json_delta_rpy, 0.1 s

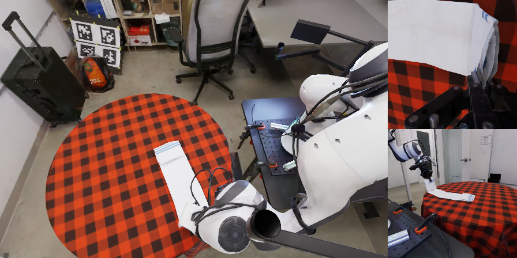R 519 301 125, 23 -21 -95, -29 92 -27, 8. Camera 528 390 896, -4 -53 -84, -100 8 0

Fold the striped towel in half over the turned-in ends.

{"arm": {"position": {"x": 5.4, "y": -18.0, "z": 18.9}, "rotation": {"roll": 3.4, "pitch": 1.2, "yaw": 0.0}, "grip": 0.00}}
